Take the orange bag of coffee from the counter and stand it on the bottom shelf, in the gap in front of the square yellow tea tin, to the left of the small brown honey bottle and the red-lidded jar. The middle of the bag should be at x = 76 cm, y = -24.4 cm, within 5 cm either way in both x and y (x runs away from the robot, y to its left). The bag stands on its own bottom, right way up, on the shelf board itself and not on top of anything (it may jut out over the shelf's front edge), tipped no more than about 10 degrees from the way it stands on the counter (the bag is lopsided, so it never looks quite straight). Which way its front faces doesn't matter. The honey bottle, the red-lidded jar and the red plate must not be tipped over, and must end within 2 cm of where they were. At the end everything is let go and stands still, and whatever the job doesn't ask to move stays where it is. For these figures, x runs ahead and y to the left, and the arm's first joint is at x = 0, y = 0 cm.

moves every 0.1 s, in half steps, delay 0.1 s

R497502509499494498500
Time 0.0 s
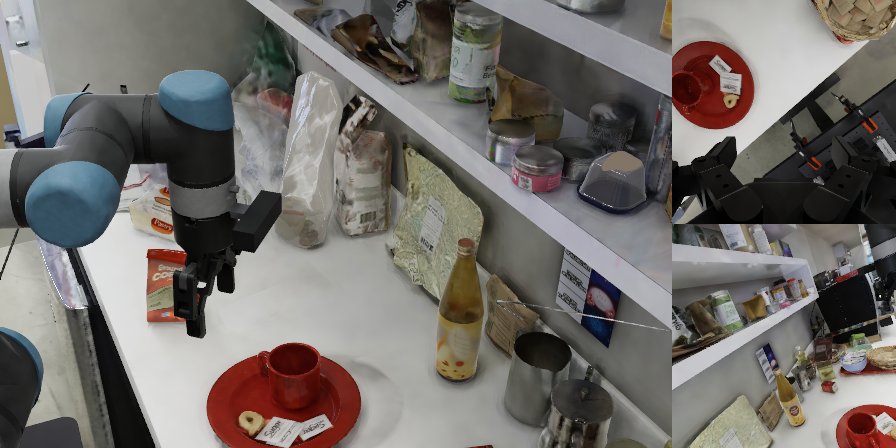C532 R463664455498600501473501404085

R494504516498486494500
R487508533497472489500
R480512546497464484500
R471516565498450480500
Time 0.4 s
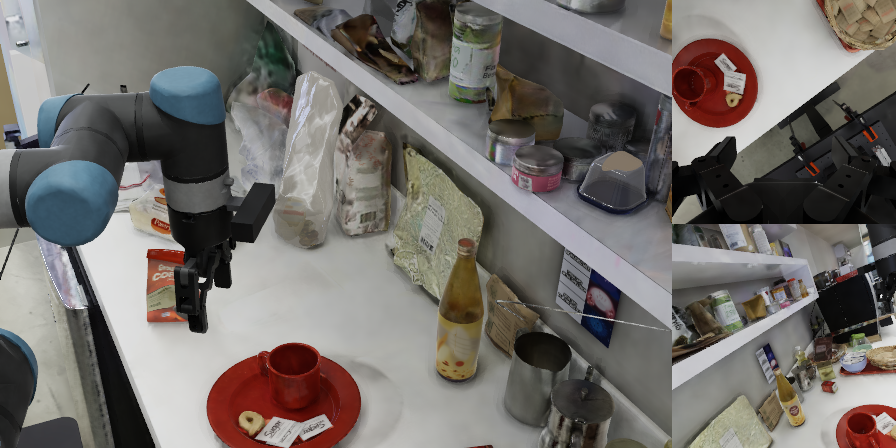C532 R462664460504600500487501401085

R468518574499442477500
R466520581501436475500
R464520584505436474500
R463522584508434472500
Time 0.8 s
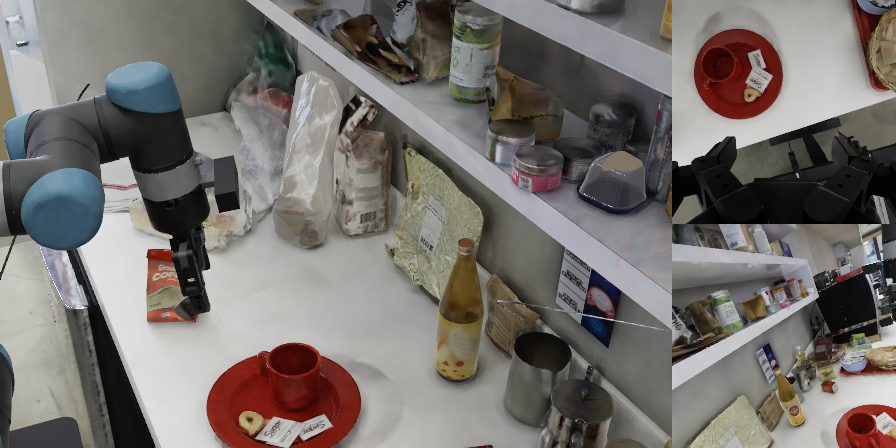C532 R457667474519598505523501403085

R463522586509432474500
R463522586512432476500
R463520586514434477500
R461522587519434480500
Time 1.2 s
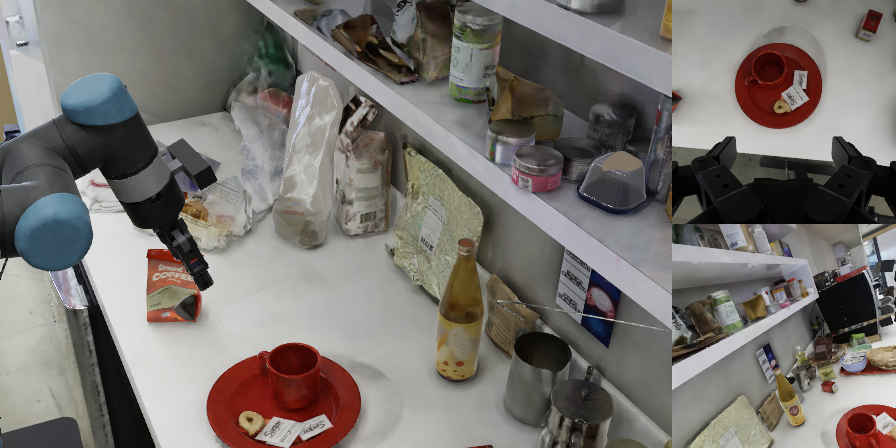C532 R451670489529593523561500421085

R461522587520434482500
R461522585520434484500
R460522583521436485500
R465520573520444490500
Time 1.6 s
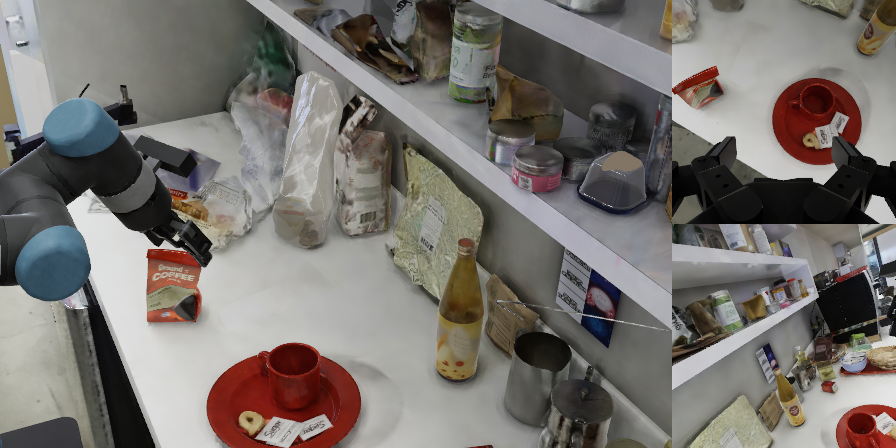C532 R445672505526585546587499452085

R469520564519452494500
R478516544514466498500
R482514530508474500500
R489510514502488499500
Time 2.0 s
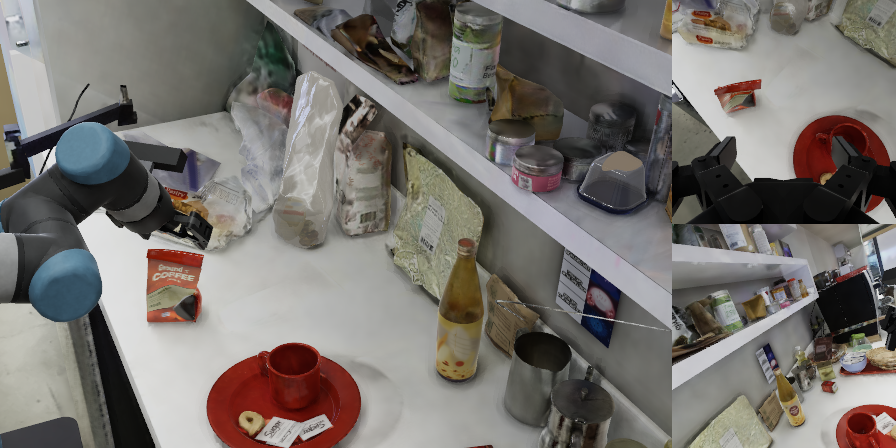C532 R441674514516579559597500474085

R493510506
R496506501
R498508499
R498506499
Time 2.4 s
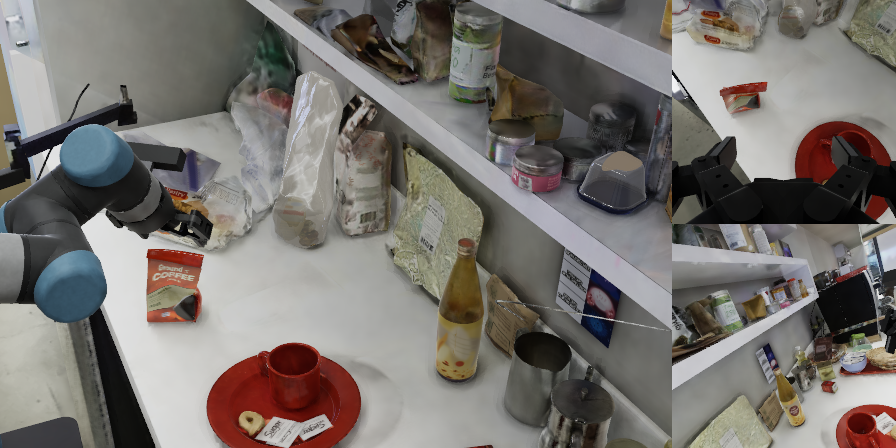C532 R441674515515579560597499476085

R498506499
R498504499
hold
hold
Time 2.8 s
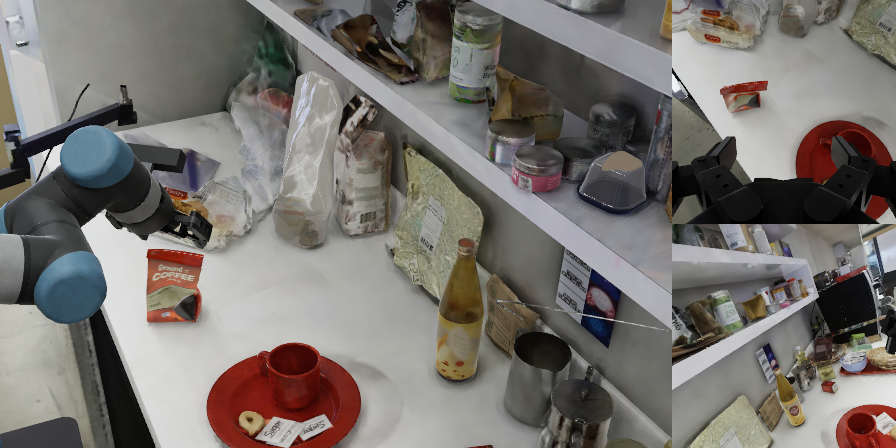C532 R440675515515579559597500476085

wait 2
R500506506502494499500
R502510512503486497500
R504520522507472494500
R507526529508462493500
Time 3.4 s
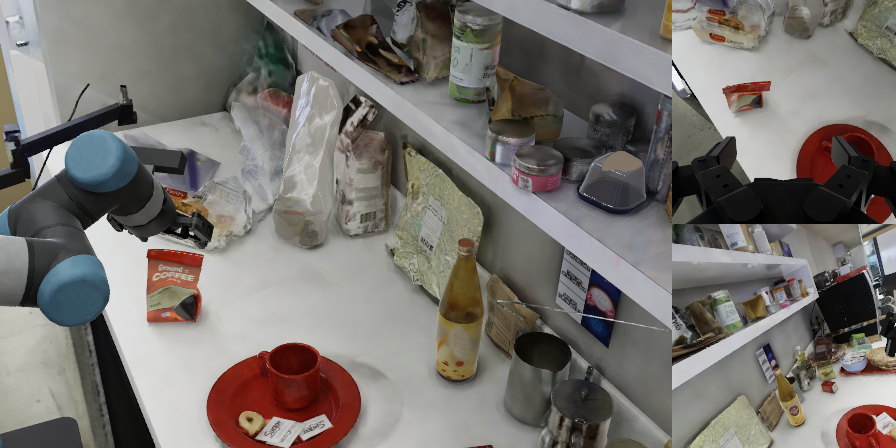C532 R440676517511578562599499484085

R508538541512450490500
R510544547514442490500
R512548553516434489500
R514548554517432489500
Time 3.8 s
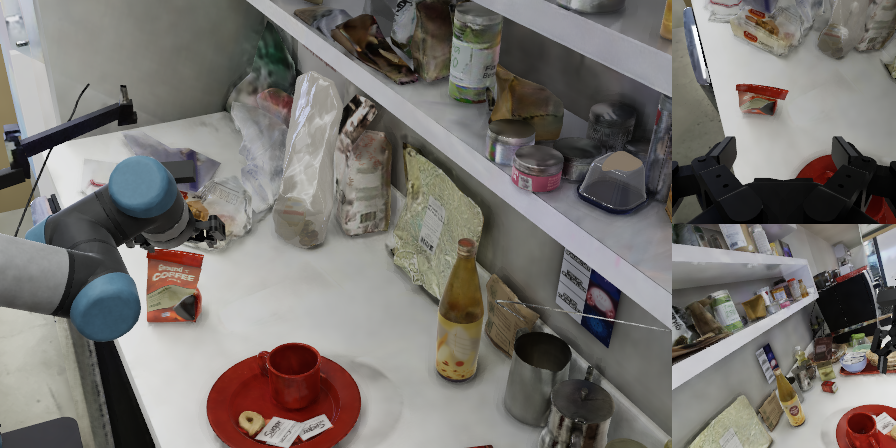C532 R442684524493573568598493518085

R513548557520432490500
R514548554520434490500
R514546554521434494500
R512548555521432494500
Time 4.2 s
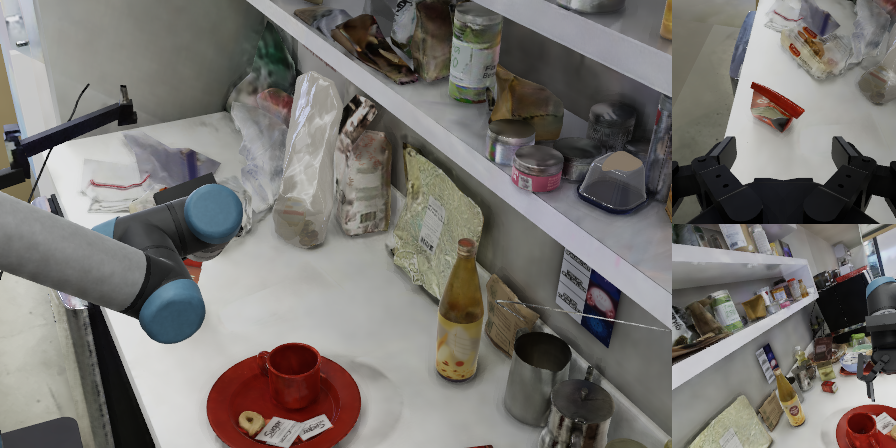C532 R443693534467565568582483555085

R513548557522432496500
R511550557522432498500
R513550557523434499500
R513550557523434501500
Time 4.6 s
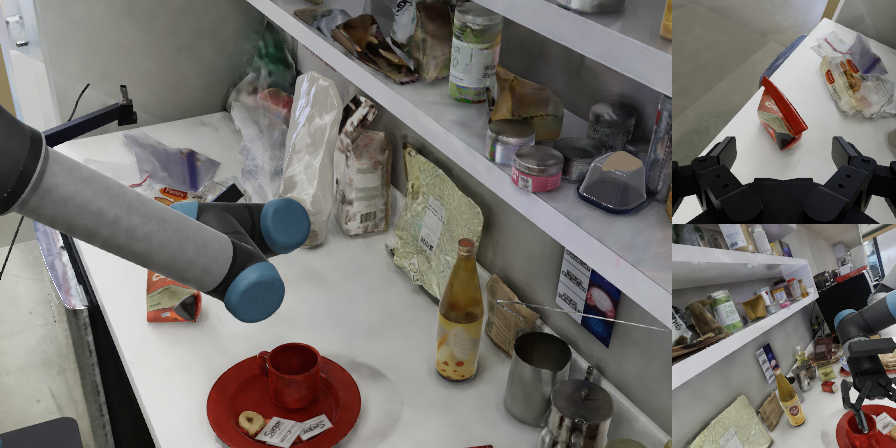C532 R445702544441557557552473581085

R512550555523434501500
R512550553524434503500
R510546547520442504500
R508540541516452506500
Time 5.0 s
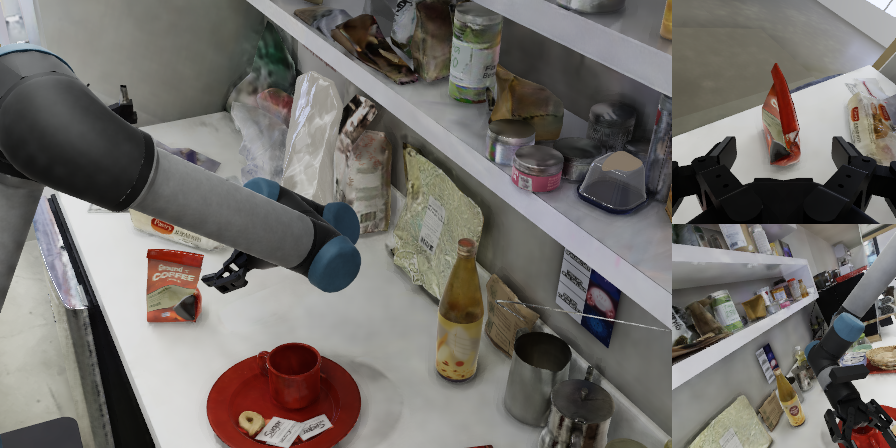C532 R447711553421549537518461590085

R505530530512466505500
R504522522509474503500
R503512510504486501500
R502506506
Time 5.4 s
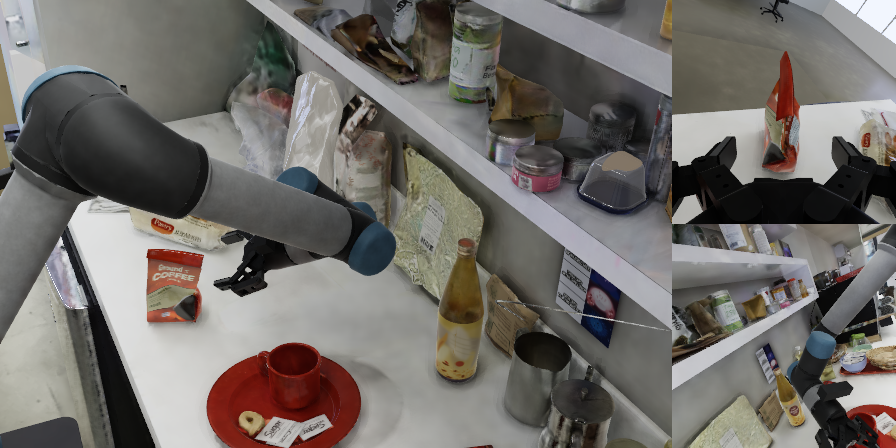C532 R448715557414545525503456590085

hold
hold
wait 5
R489504503500498506460
R476510505500494513460
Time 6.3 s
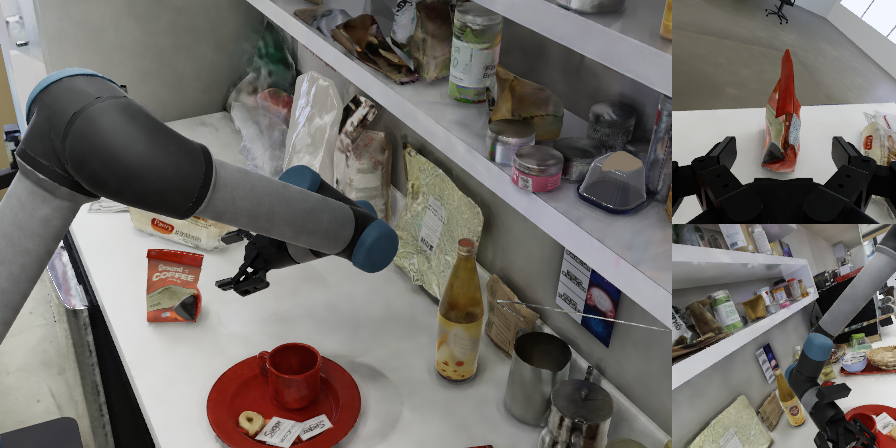C532 R448715557414544524503456590085

R450520513500492521460
R434526516501490523473
R424528519501492518489
R427526515502494512500
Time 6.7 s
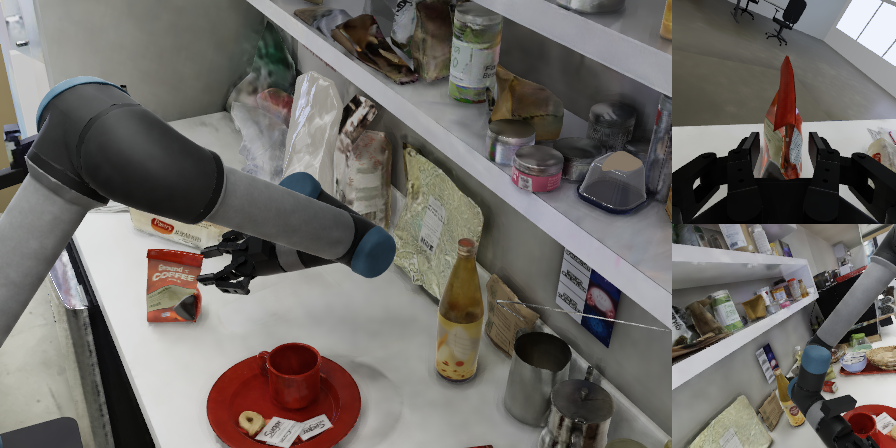C532 R437719560408533519503457590043

R445518512
R461514508
R480506504501500502460
R490502501500500500460
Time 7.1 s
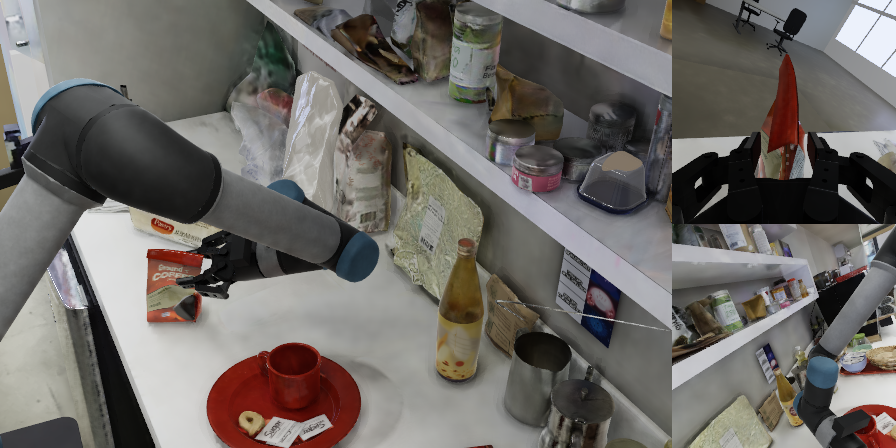C532 R430722561407531518503456590043

R496500499500500500460
R498500501500500500472
R498498499501500502488
R498498499500500500493
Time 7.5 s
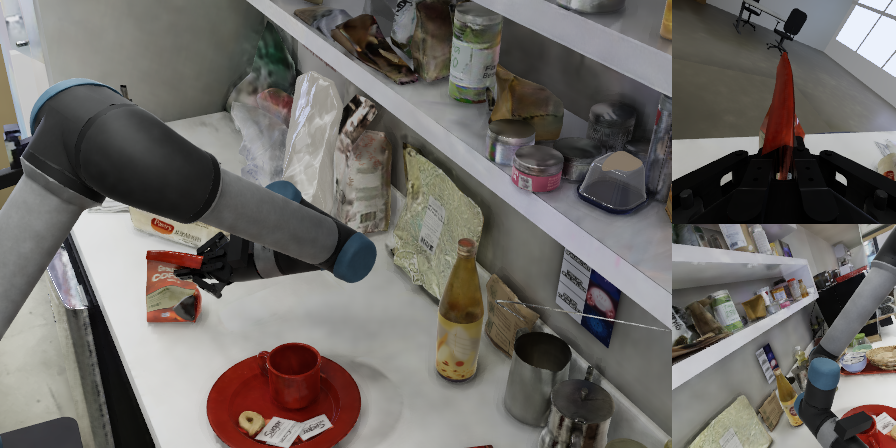C532 R429722561407531518503456590007

R500500500500500500494
R500500500500500500494
hold
hold
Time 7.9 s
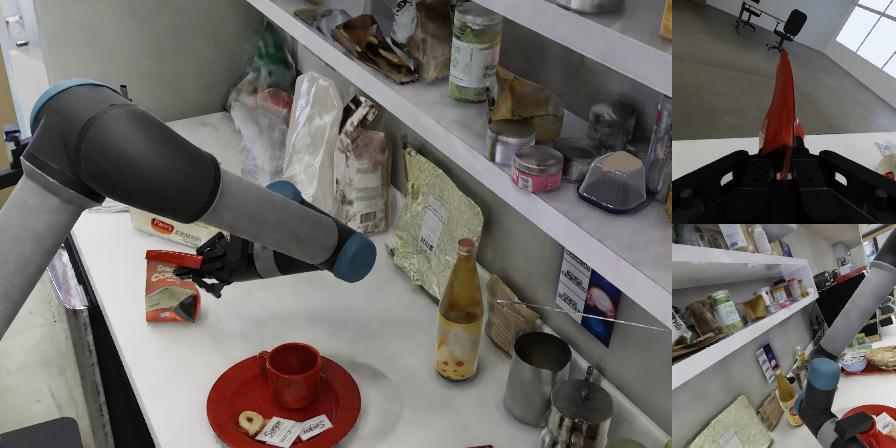C532 R429722561406531518503456590006

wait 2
R502482499
R503466497500502500494
R513440488500506500494
R521426479500510500494
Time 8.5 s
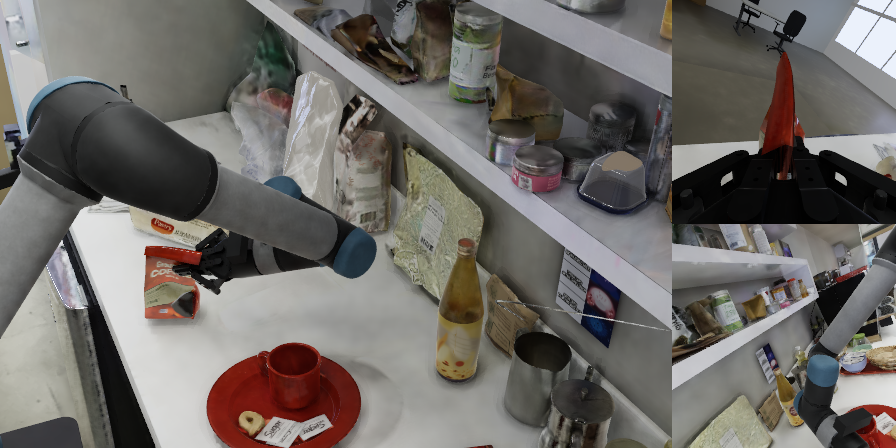C532 R429718561407530519504456590006

R539408461500518500494
R549400448500522500494
R566396428500530500494
R572400420500534500494
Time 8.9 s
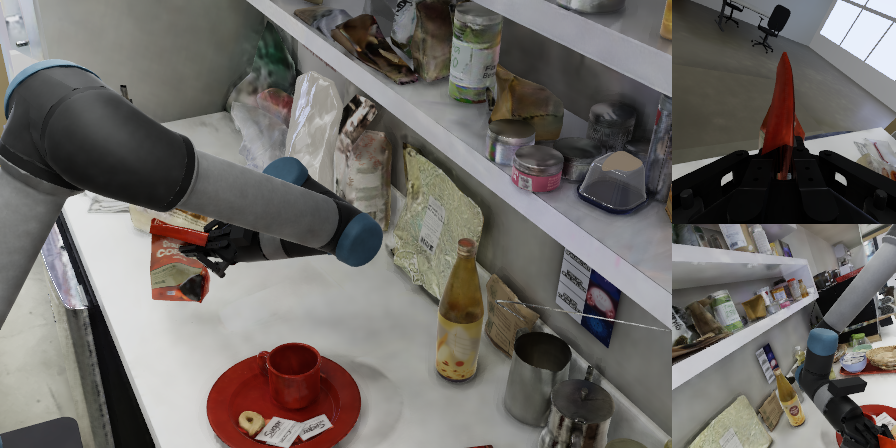C532 R437701552410530530515456589006

R580406411500538500494
R580410411500538500494
R581412409500538500494
R581412409500538500494
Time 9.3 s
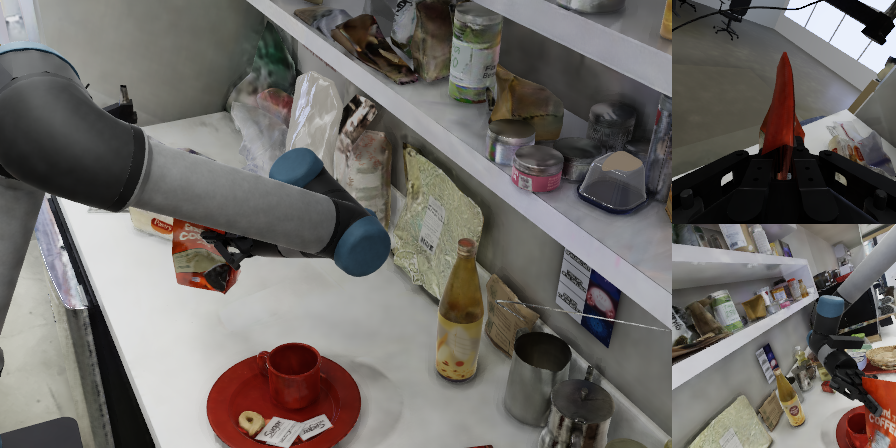C532 R452685536419530550535456583006

R581412409499538498494
R581412409499536498494
R581412409500536500494
R583412408500538500494
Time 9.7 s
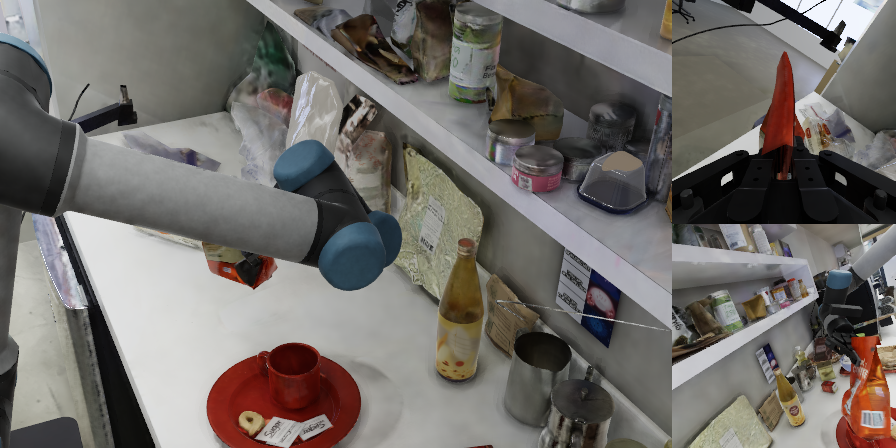C532 R466669520433531567553456573006

R583412408500538500494
R583412408500538500494
R583412408500538500494
R583410408500538500494
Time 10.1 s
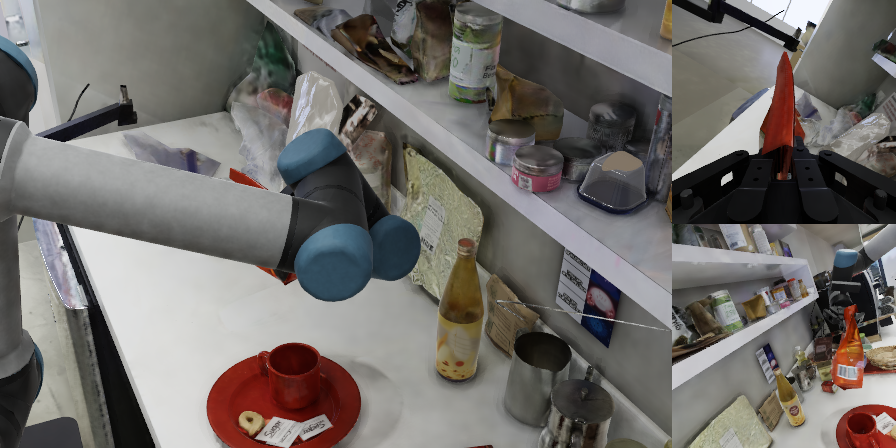C532 R481654504450530581569457559006

R585410406499538498494
R585410406499538498494
R585410406499538498494
R583410408500538500494
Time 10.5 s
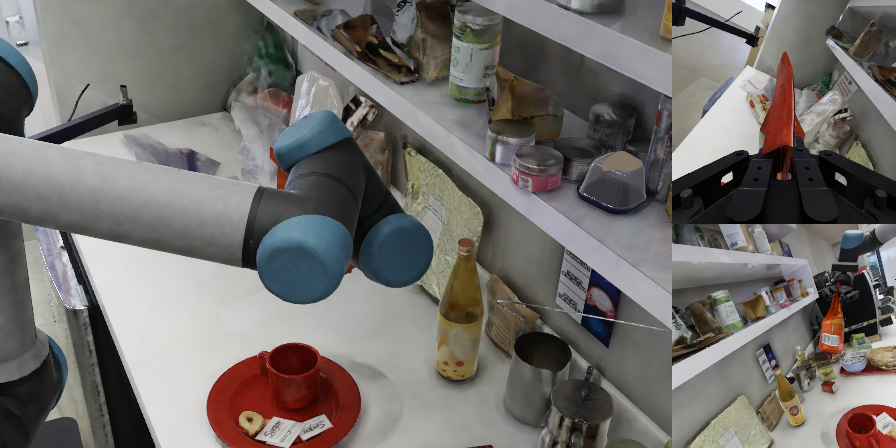C532 R496638487471531590580457541006

R583410408500538500494
R583410406500538500494
R583410406499538498494
R583410406499538498494
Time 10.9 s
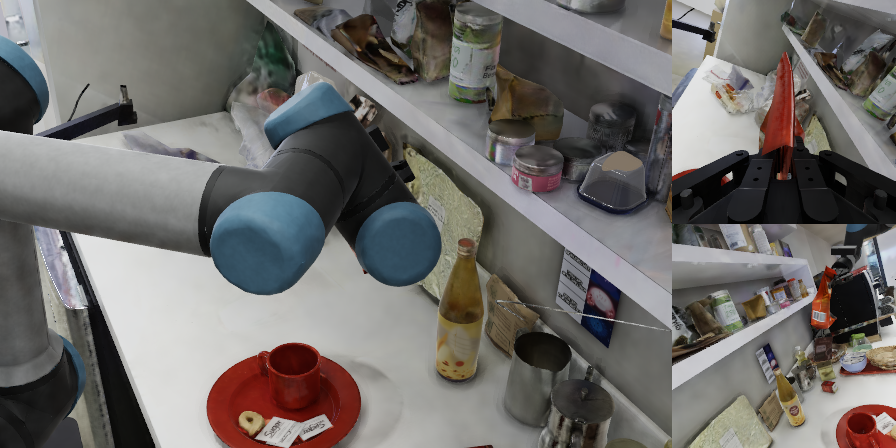C532 R510623471492531595588457521006

R585412406499538498494
R586412405500536500494
R591418406500534500494
R597424406500532500494
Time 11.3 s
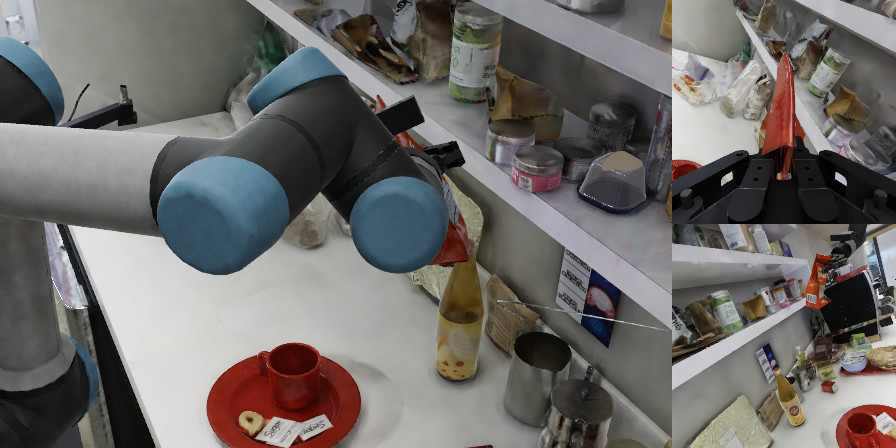C532 R526607454514531594590457501006

R600436414500526500494
R601446420500522500494
R589464436500514500494
R580476447500510500494
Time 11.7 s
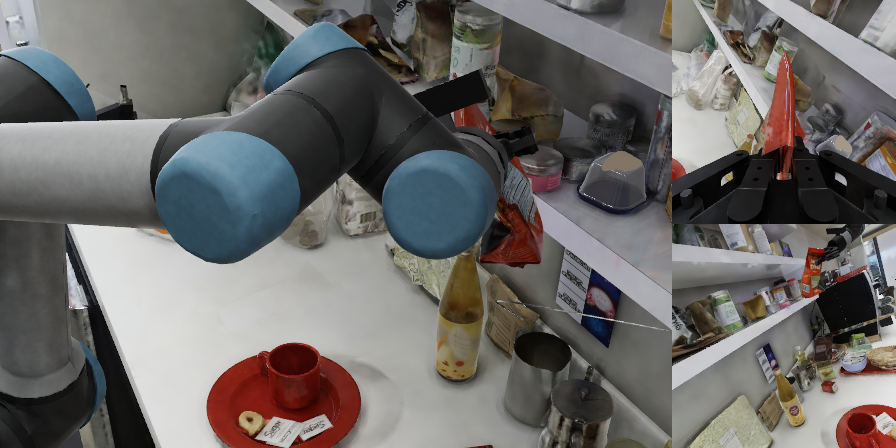C532 R543597440527531591589457488006

R558488464
R546492474
R525498486
R512500492
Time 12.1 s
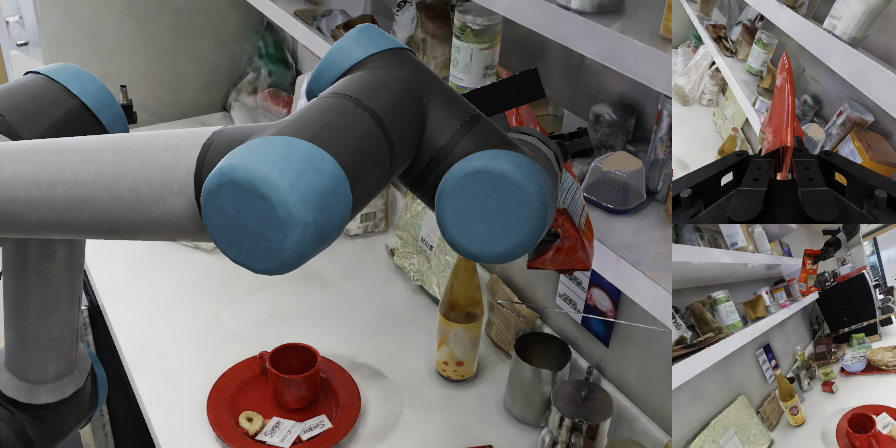C532 R551595435528531591589457487006

hold
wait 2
R517500501
R531502505
R556504514
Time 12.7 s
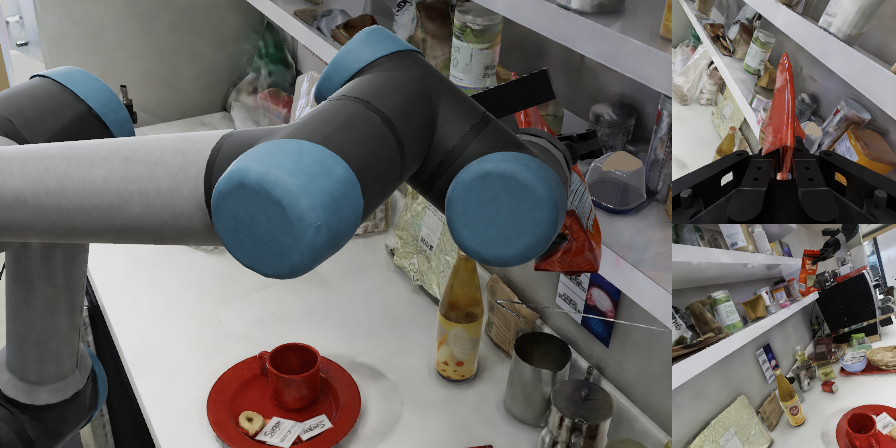C532 R554596435529531591589457487006

R570506523
R581506528
R579506528
R571508529
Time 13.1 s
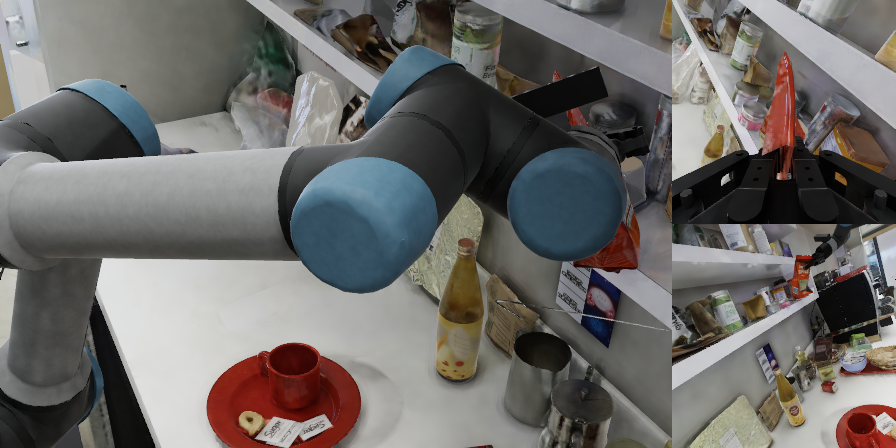C532 R567597439529531591589457487006

R562508527
R544512522
R532514517
R516514510
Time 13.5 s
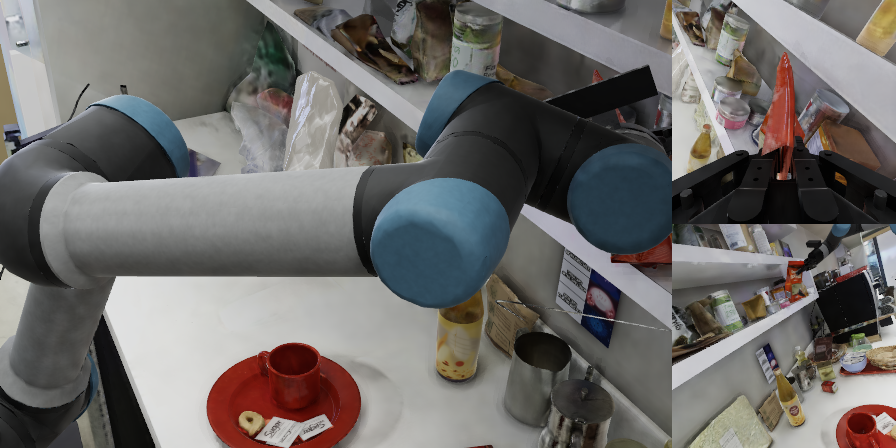C532 R575598443529531591589457487006

R509514508
R503510503
R501508504
R501504502
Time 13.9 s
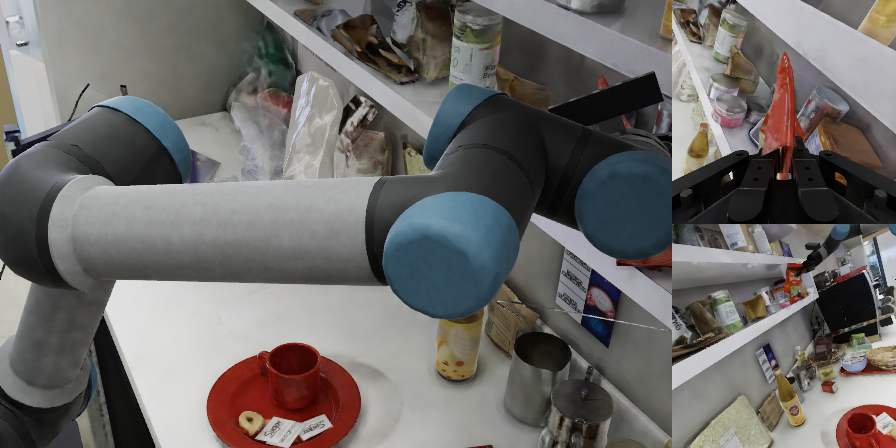C532 R577600444529531591589456487006

R501504502
R501504502
R499504502
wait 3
R500502500500500500537
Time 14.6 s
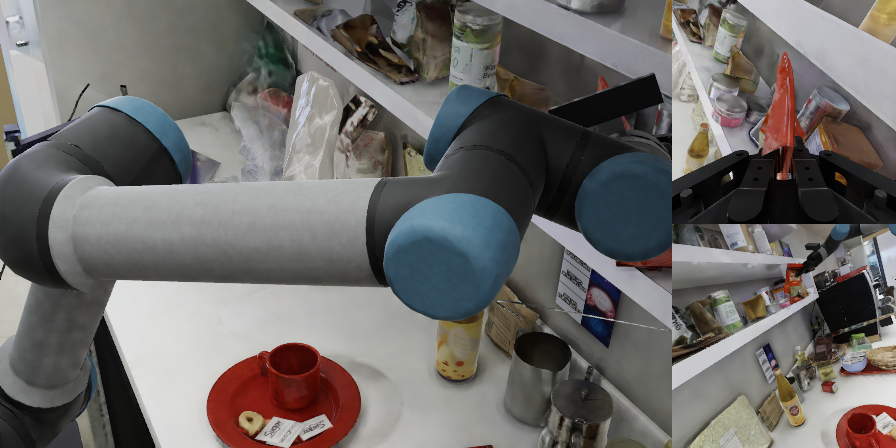C532 R577600444529531591589457487006

R500500500500500500537
R500500500500500500537
R500500500500500500525
R495494485500500500513
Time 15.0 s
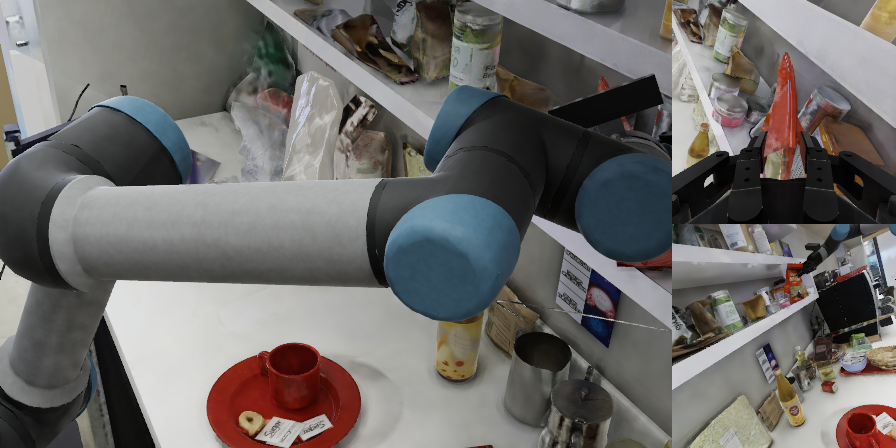C532 R577600444529531591589457487042

R489490472
R476480440
R468476420
R455472405499500498540
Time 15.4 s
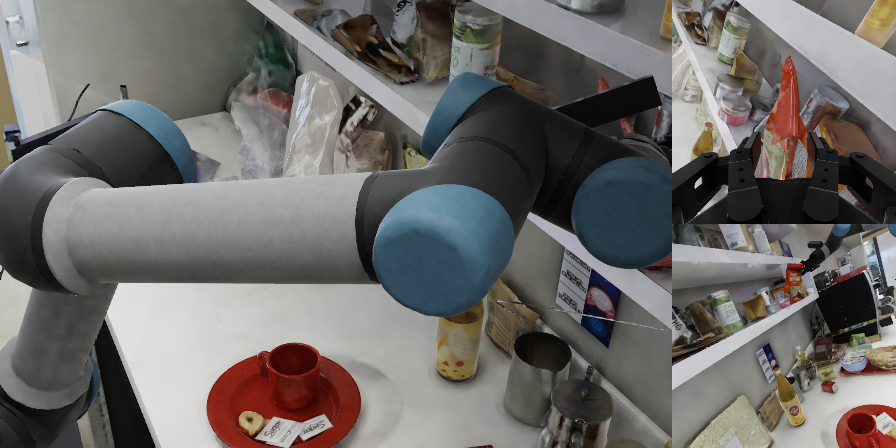C532 R573597436528531591589457487043

R448476409499500498540
R450482431499500498540
R460490449499502498529
R480496475500502500517
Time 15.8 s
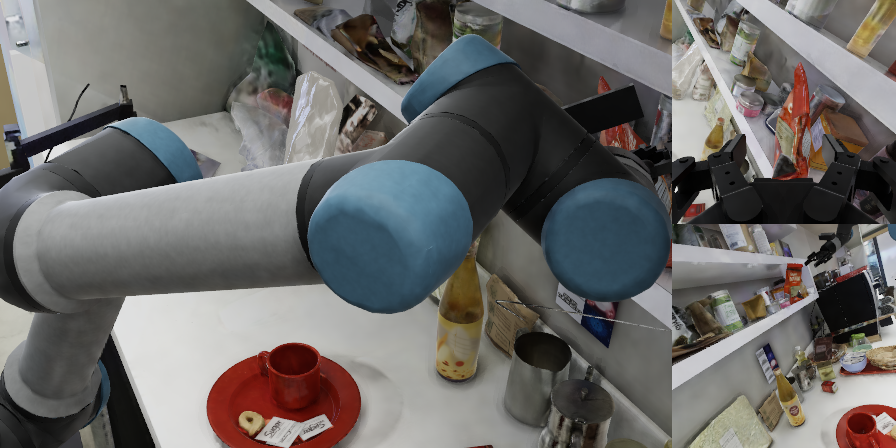C532 R564595424528531591589457487081

R490494486
R499494496
R501496498
R501496498
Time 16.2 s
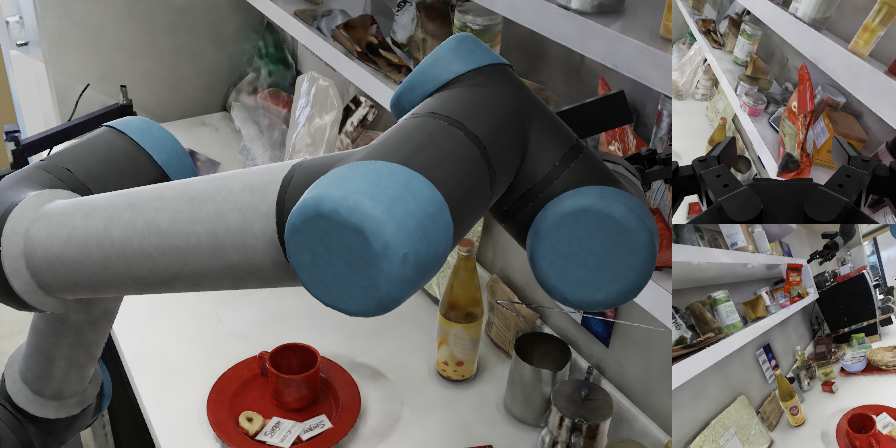C532 R563594422528531591589457487085

R501496498
hold
hold
hold
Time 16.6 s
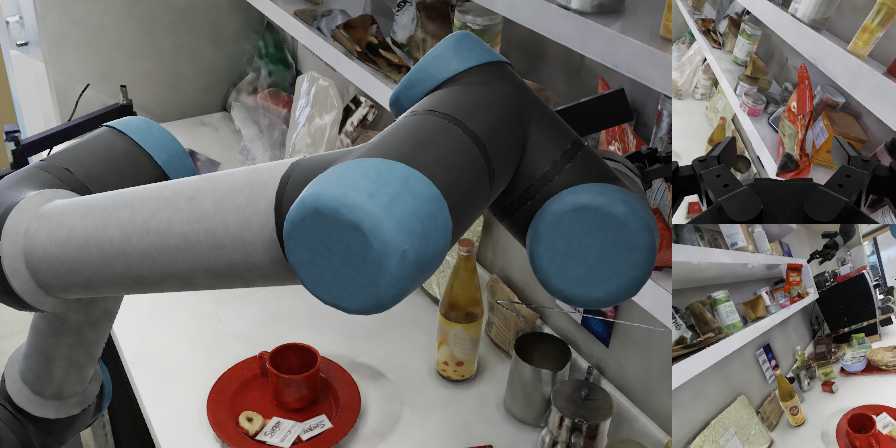C532 R563594422529531591589457487085

hold
hold
hold
hold
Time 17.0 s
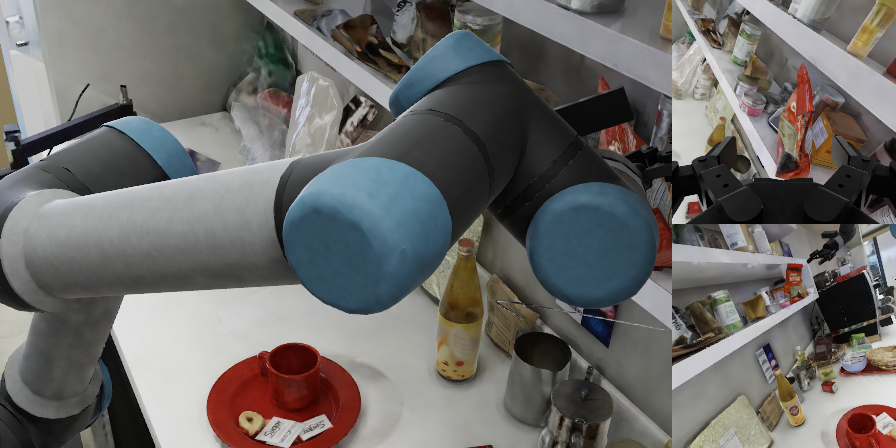C532 R563594422529531591589457487085

hold
hold
hold
hold
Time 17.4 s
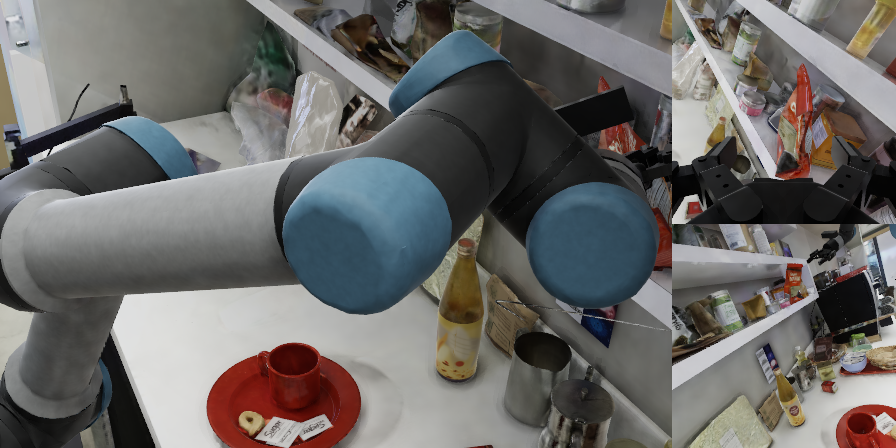C532 R563594422529531591589457487085

done
